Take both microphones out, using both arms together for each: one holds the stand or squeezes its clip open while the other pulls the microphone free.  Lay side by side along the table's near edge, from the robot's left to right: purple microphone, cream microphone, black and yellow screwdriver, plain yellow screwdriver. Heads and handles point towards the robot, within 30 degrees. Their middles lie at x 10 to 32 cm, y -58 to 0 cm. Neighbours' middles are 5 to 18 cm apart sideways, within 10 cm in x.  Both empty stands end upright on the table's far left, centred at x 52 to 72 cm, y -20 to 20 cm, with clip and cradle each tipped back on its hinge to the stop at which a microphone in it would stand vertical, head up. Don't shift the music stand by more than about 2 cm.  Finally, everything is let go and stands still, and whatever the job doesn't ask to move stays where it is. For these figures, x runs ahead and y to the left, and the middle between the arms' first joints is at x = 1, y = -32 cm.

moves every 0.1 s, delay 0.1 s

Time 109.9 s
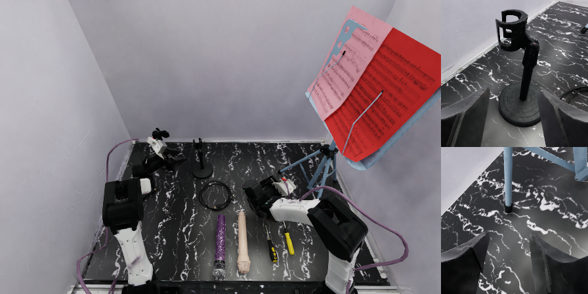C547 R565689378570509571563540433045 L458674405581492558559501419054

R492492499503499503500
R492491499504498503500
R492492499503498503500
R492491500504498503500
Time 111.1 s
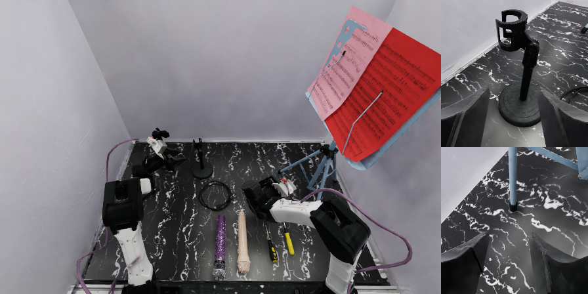C547 R563687377568509572563543435045 L458674405581492558559501419054

hold
hold
hold
hold
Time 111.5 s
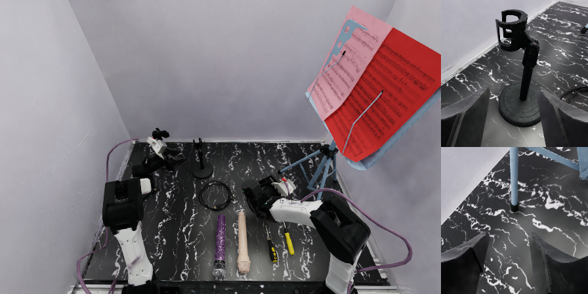C547 R563687378568509572563544435045 L458674405581492558559501419054

hold
hold
hold
hold
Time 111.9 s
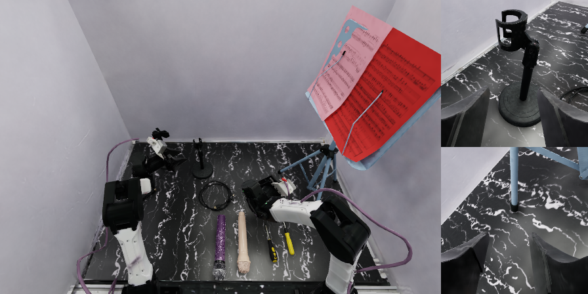C547 R563687378568509572563544435045 L458674405581492558559501419054

done
